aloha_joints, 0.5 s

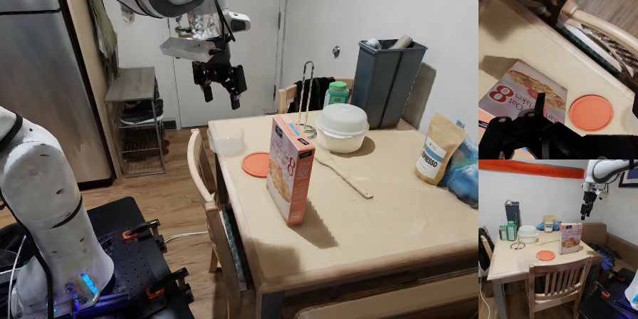R joints 4 -29 1 -137 -4 113 -12, 419 17 359, 9 -6 -99, -29 95 -9, 88. Camera 70 -615 688, 44 70 -56, 85 -53 0
[0.065, -0.514, 0.013, -2.394, -0.072, 1.966, -0.213, 1.00]

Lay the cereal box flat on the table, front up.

[0.110, -0.224, -0.127, -2.167, -0.075, 1.989, -0.752, 1.00]
